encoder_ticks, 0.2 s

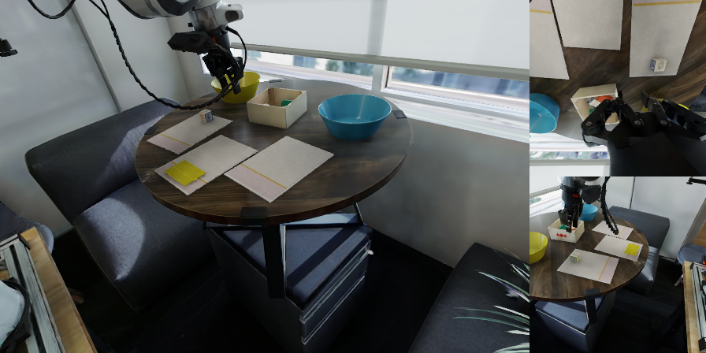R joints 10 24 -4 -97 1 131 2, 701 83 106, 15 0 -99, -7 100 -1, 46. Camera 232 -584 382, 51 62 -60, 71 -69 -11
2164,2324,2005,947,2055,3536,2069,46

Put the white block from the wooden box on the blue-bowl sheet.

2140,2347,1998,969,2066,3577,2050,46
